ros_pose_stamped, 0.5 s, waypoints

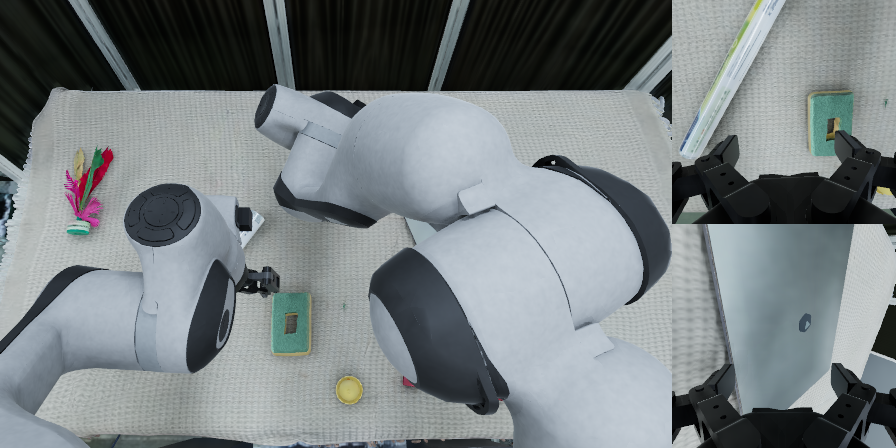R 554 -153 63, -2 -73 -69, 22 -67 71, 85. L 312 141 149, 0 0 -100, 0 -100 0, 85. Camera 151 -15 872, 35 0 -94, -1 -100 0
right_pose: {position: {x: 0.5536, y: -0.1531, z: 0.0631}, orientation: {x: 0.912, y: 0.101, z: -0.052, w: 0.393}}
right_gripper: {position: 0.0847}
left_pose: {position: {x: 0.3125, y: 0.1406, z: 0.1491}, orientation: {x: 1.000, y: -0.001, z: 0.000, w: 0.002}}
left_gripper: {position: 0.0850}

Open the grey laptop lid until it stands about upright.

right_pose: {position: {x: 0.5539, y: -0.1543, z: 0.0418}, orientation: {x: 0.912, y: 0.101, z: -0.053, w: 0.393}}
right_gripper: {position: 0.0848}
left_pose: {position: {x: 0.3125, y: 0.1406, z: 0.1492}, orientation: {x: 1.000, y: 0.000, z: -0.001, w: 0.002}}
